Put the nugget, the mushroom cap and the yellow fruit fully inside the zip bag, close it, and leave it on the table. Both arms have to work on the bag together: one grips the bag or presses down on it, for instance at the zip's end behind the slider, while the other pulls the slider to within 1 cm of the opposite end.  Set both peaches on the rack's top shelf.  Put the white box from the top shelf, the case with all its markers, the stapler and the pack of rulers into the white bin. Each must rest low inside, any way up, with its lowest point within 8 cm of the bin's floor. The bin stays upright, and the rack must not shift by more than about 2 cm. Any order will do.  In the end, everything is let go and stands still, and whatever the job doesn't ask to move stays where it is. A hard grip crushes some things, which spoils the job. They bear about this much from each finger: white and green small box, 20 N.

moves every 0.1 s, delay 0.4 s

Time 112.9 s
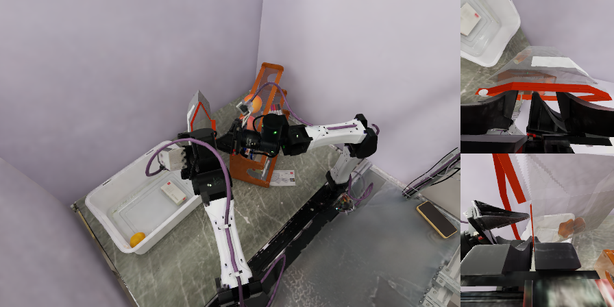C554 R485657375404502529527551582001 L476657371461549578498415553083

hold
hold
hold
hold
hold
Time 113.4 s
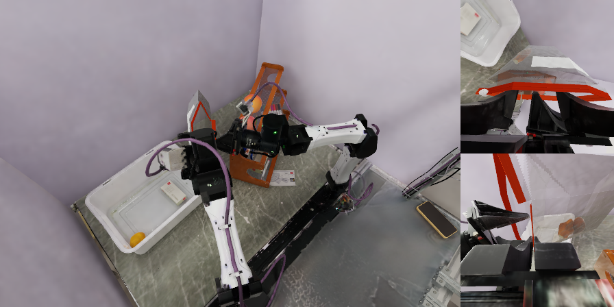C554 R485657375404502529527551582001 L477657371461550578498415553083

hold
hold
hold
hold
hold
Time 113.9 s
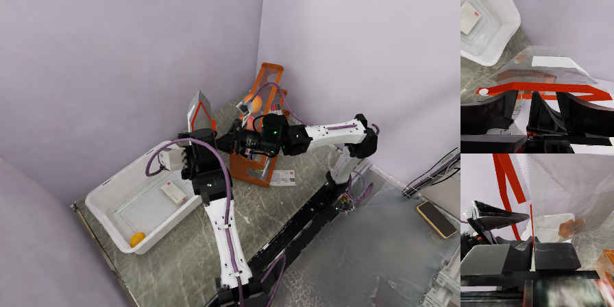C554 R485657375404502529527551582001 L477657371462550578498415553083

hold
hold
hold
hold
hold
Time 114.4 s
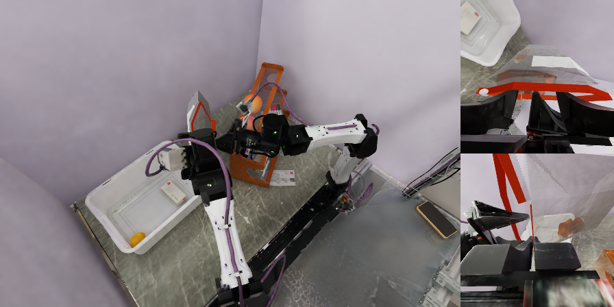C554 R485657375404502529527551582001 L477657371462550578497415553083

hold
hold
hold
hold
hold
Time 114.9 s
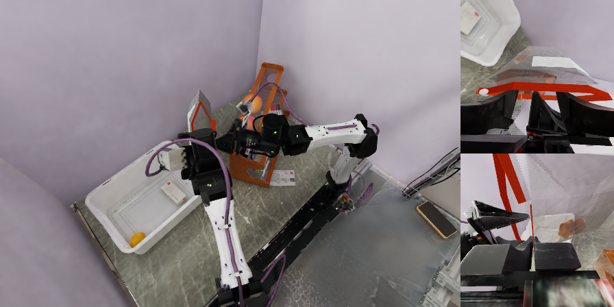C554 R485657375404502529527551582001 L477657371462550578497415553083

hold
hold
hold
hold
hold
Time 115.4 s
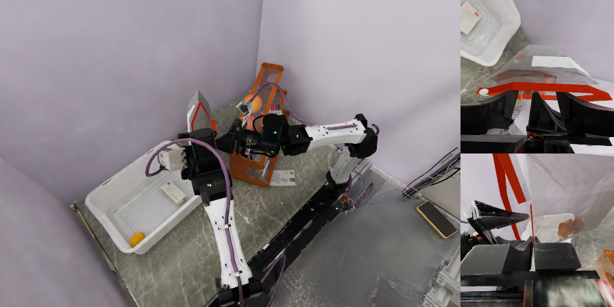C554 R485657375404502529527551582001 L477657371462550578497415553083

hold
hold
hold
hold
hold
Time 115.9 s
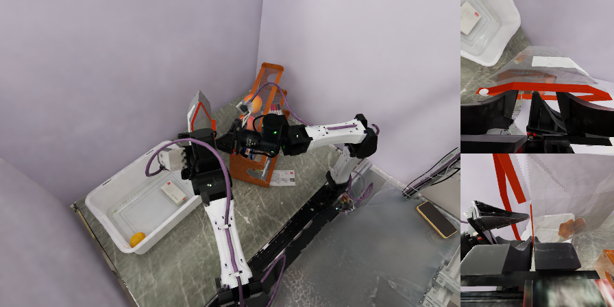C554 R485657375404502529527551582001 L477657371462550578497415553083

hold
hold
hold
hold
hold
hold
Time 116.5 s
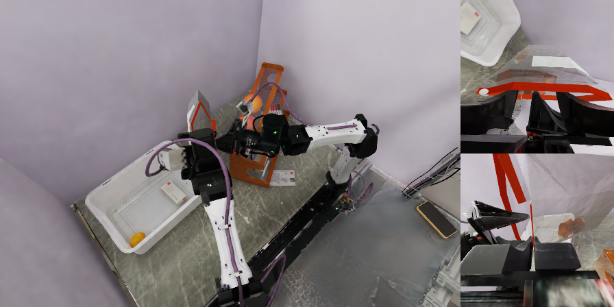C554 R485657375404502529527551582001 L477657371462550578497415553083

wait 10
L507497488499498500500
L515494476497497500500
L525487465497498500500
L534480456498500500500
L529484454496505503500
L521494455492509505500
L505511457484515509500
L496523458477522513500
L485532456474528515500
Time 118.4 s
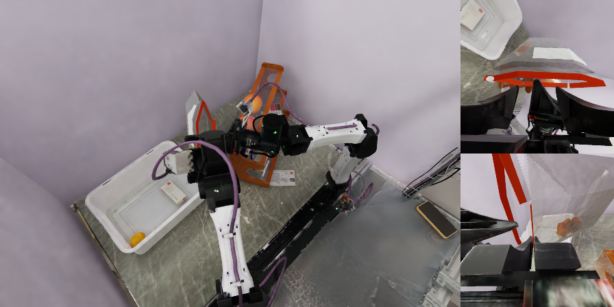C554 R485657375404503529527551582001 L485650363463550578499415553083

L483536455472533517500
L480542461472535516495
L478545467472537516495
L471550476473537515494
L464553481473537514500
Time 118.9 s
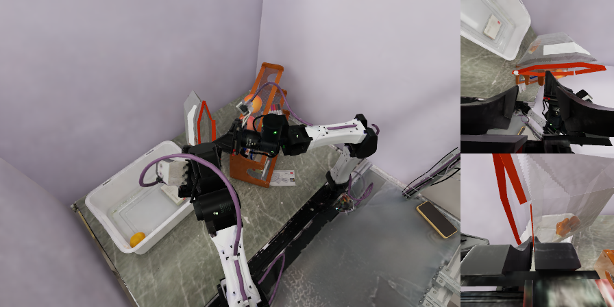C554 R485657375404503529527551582001 L478653346466559573518428567083

L456557489473537513500
L450563493471536511500
L445565499471536509500
L442565502471535508500
L440561504473535509495
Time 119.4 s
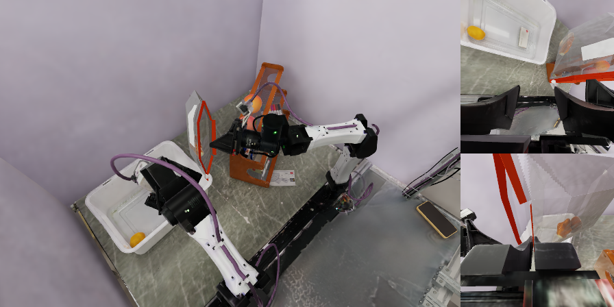C554 R485657375404503529527551582001 L461668336474575560551457575077

L438555504474534511495
L441552502475534512495
L443551501475533512500
L449554495474533510500
L452554492474533509500
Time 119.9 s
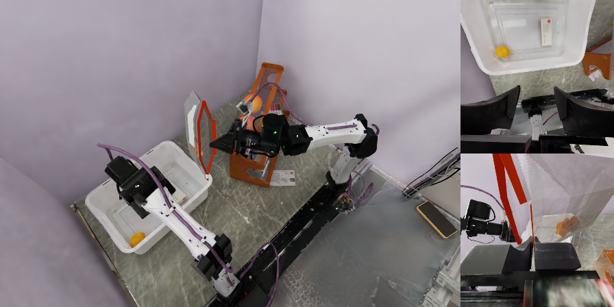C554 R485657375404503529527551582001 L434695340487592537581489557072

L460553485474532506500
L466550481474531504500
L475544478477527502500
L483541475478524499500
L491541473479522496500
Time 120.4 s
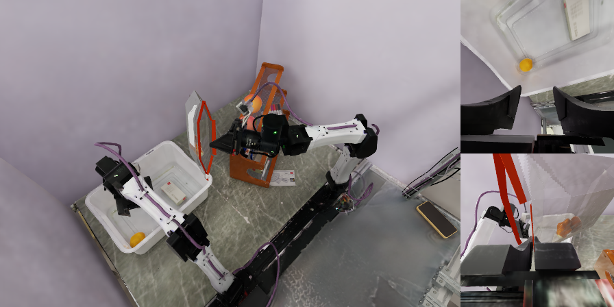C554 R485657375404503529527551582001 L417714340488598516596508527071

L493540473480521495500
L499536476483517494500
L502531479486513494500
L504521486490508495500
L505514490493505496500
